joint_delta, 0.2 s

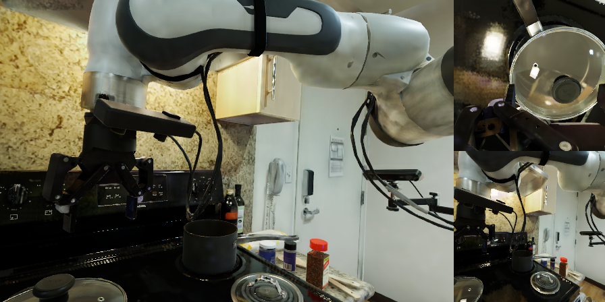R joints 7 33 26 -63 -16 97 38, 671 287 301, 6 0 -100, 13 99 1, 87. Camera 344 513 418, 47 -88 1, -88 -47 5

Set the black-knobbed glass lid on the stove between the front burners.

R520525498539477496473501
